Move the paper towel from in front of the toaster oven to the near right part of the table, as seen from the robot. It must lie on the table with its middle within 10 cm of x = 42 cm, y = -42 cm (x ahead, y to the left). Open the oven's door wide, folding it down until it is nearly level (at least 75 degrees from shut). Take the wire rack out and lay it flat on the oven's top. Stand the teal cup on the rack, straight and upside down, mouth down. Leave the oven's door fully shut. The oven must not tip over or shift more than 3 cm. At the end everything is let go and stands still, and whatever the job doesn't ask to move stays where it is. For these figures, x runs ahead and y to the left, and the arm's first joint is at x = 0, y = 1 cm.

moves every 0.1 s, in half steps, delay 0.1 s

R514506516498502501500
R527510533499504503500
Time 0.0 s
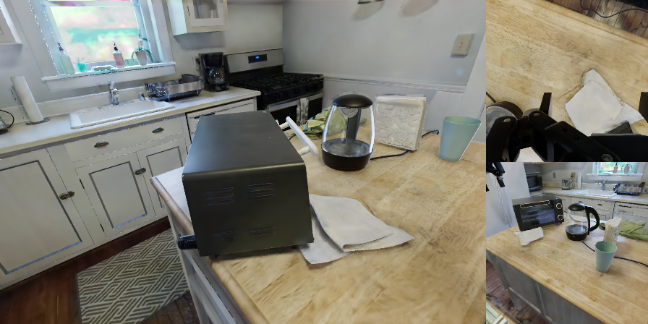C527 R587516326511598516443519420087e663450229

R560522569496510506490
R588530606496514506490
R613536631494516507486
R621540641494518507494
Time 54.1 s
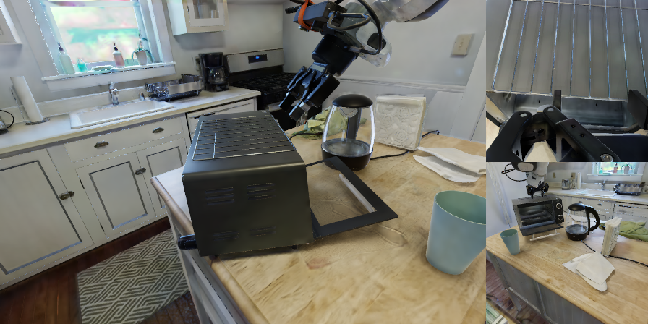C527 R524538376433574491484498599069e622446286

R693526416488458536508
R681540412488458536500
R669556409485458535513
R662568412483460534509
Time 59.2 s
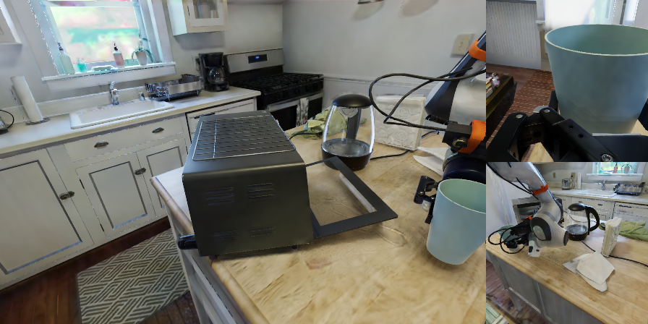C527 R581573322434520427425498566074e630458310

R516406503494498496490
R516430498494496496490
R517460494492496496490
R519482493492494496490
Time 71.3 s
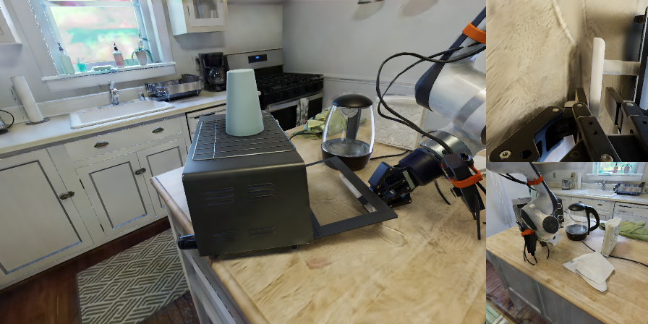C527 R565594363419558491442419495026e625456305

R491486510502506495500
R490468508503504484493
R489450504505504473494
R483422500505502462495
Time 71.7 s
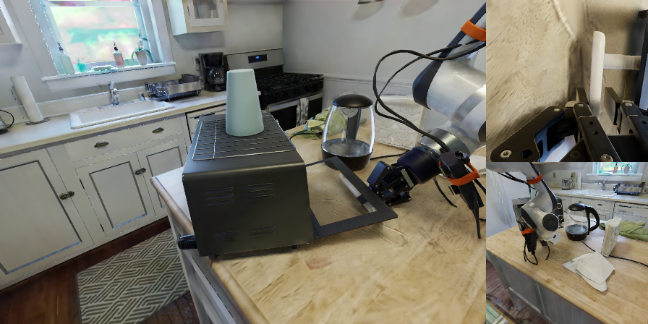C527 R565594364422562492438422496022e625455303

R479394495506502457500
R468376488507502457500
R458370484508502459500
R449378478507502457500
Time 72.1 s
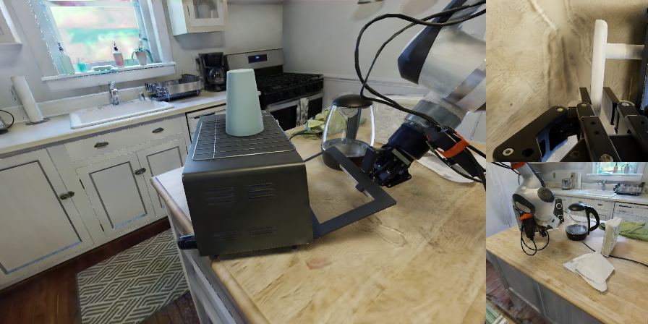C527 R564584367440580494421440494019e624449292

R448392475506502457500
R446408475505502456500
R446420480503504456500
R443432485502504454500
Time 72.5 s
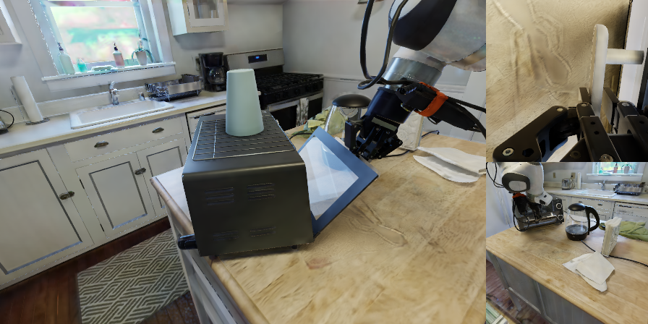C527 R553566365464593498407464491019e626444280

R439438484500504453500
R435446486499502451500
R430454490499502451500
R430468496498504454500
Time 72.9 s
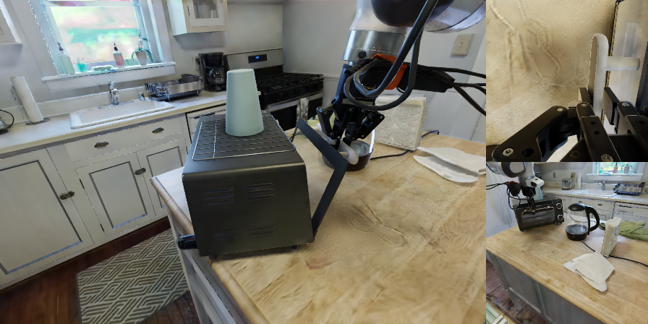C527 R544557362484599501402484491019e623444278

R432480500497504456500
R442492505494504462500
R449496506494502466500
R462500508494502472500
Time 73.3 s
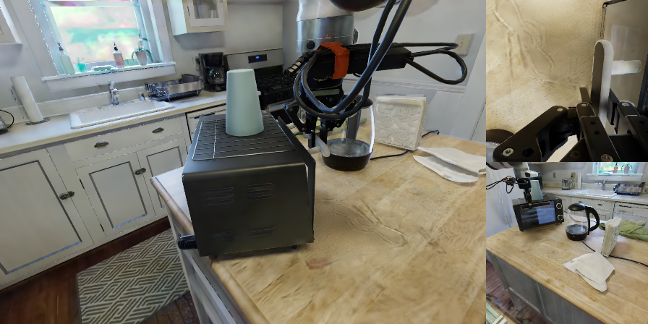C527 R533552361504600503400504492019e615447282

R470502507495502474500
R483502506495500481500
R491502505496500484500
R494502502497500491500
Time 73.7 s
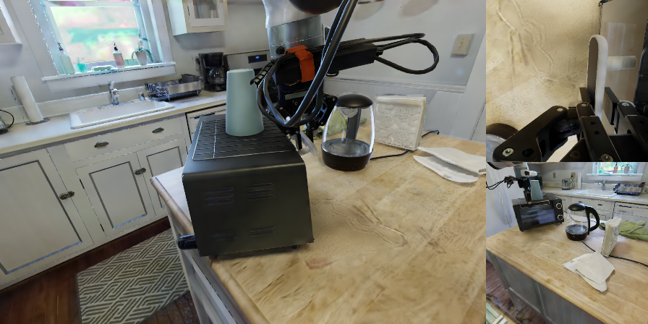C527 R528552361514599503401514492019e608451287

R494502502495500493500
R494502500
R494502500
R494502500
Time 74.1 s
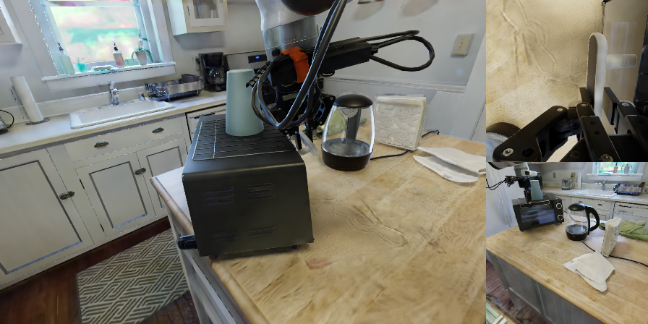C527 R528552361517599503402517493019e607452288

R494502500
R494502500
R494500500
R493500498
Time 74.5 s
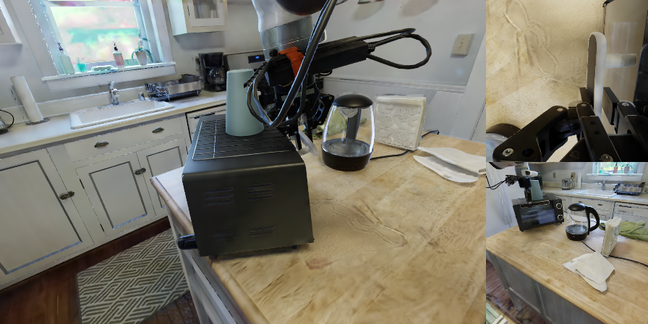C527 R528552362519598501402519493019e606453289

R493500498
R493500498
R493500498
R493500498
R496494500
R497488499
R497462499499498503506
R497438499501498502506
R510404492499498503511
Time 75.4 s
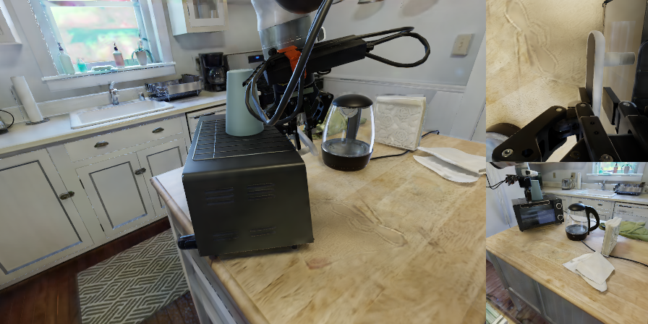C527 R527550362518598502402518493023e606453289

R532384482498498501507
R572378471496498508530
R607376460495498515524
R636398454492498524540
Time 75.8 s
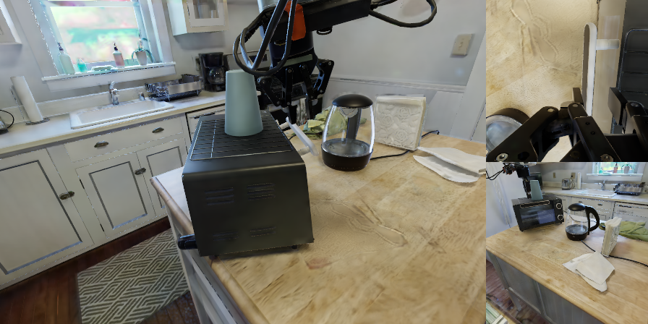C527 R527535363515599504402516493036e609451286

R658422448491500533539
R642454447491500529538
R618478450495500525530
R579500454496500517521
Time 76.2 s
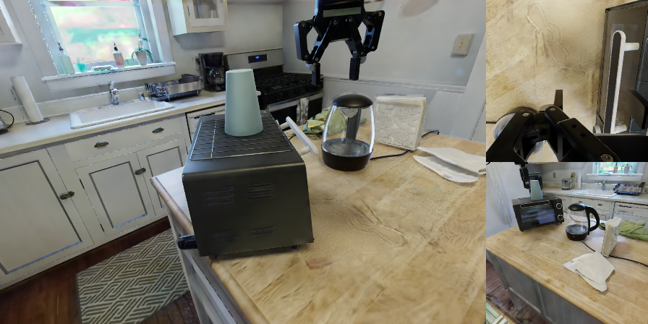C527 R542521361503600502400503492071e623443275

R549514460495498510512
R533518468496498508500
R526518478496500506500
R525514480496500506500
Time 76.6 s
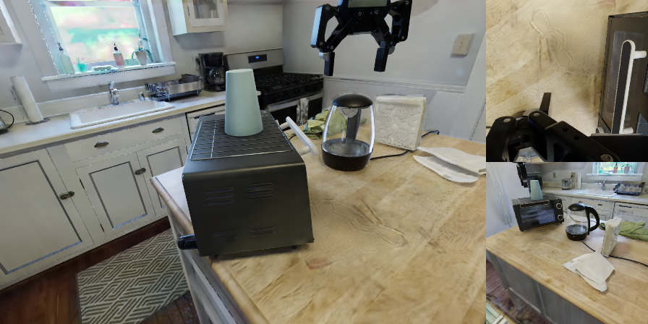C527 R547520358499600501400499492087e629441270

R525512480
R525510482
R524510485
R517510487
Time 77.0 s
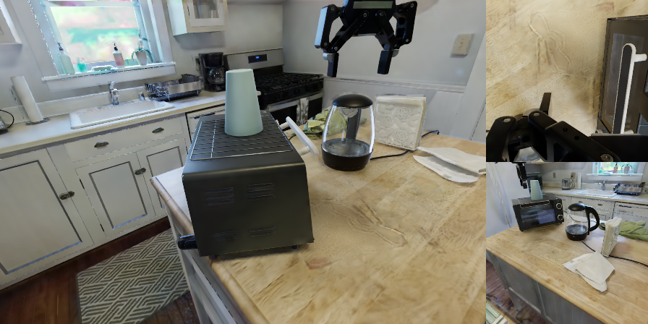C527 R549521357496600500400496492087e631441268

R508508493
R501506497
R496504501
R495502504
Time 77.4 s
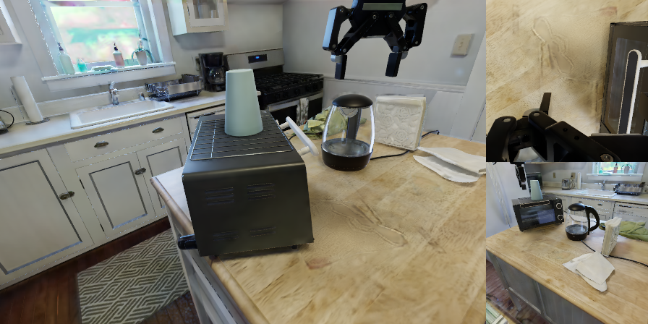C527 R551522355496600500400496492087e632441267

R495500504
R495500504
R495500504
R495500504
R495500504
R495500504
R495498504
R495498504
R496498501
hold
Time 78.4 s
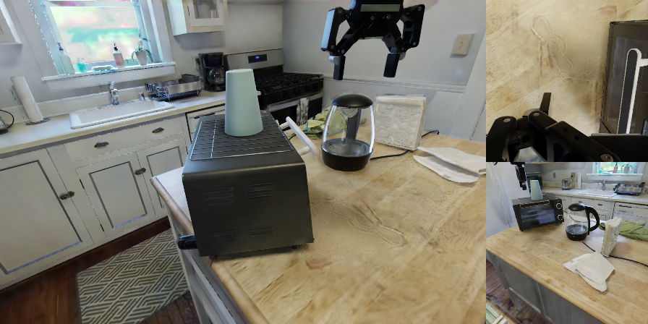C527 R550522356496600500400496492087e632441267

hold
hold
R500500496
R500500496
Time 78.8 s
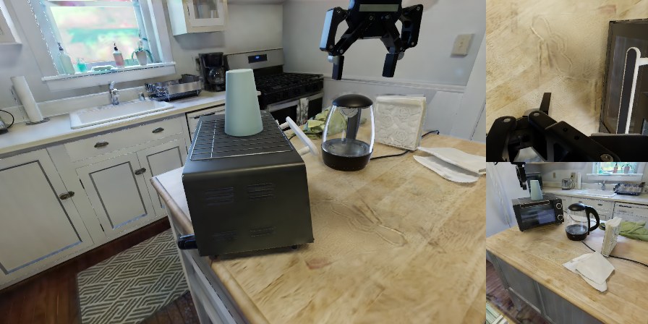C527 R550522356496600500400496492087e632441267

R503500497
R503500497
R503500497
R503500497
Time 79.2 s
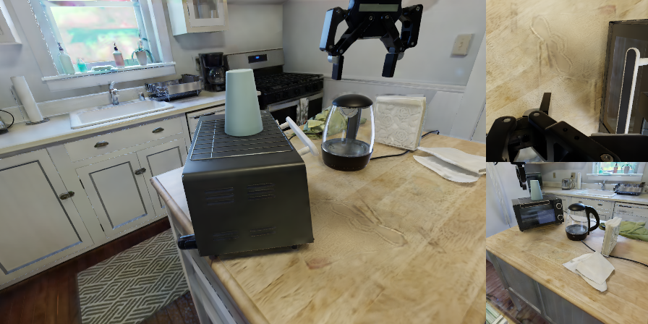C527 R550522356496600500400496492087e632441267

R503500497
hold
hold
hold
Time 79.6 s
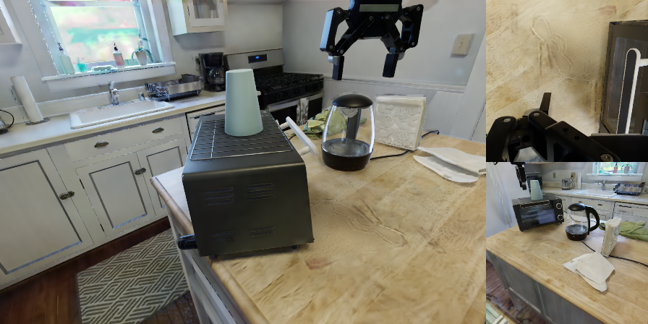C527 R550522356496600499400496492087e632441267

hold
hold
hold
hold
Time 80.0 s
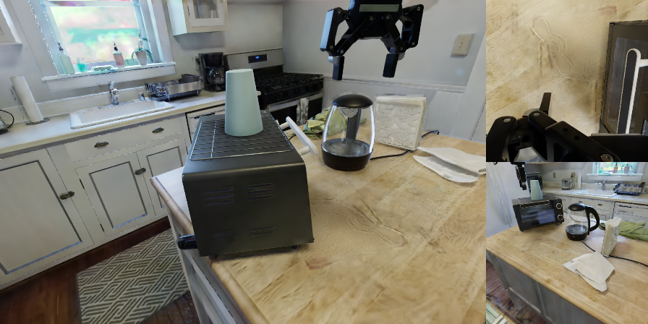C527 R550522356496600499400496492087e632441267

done
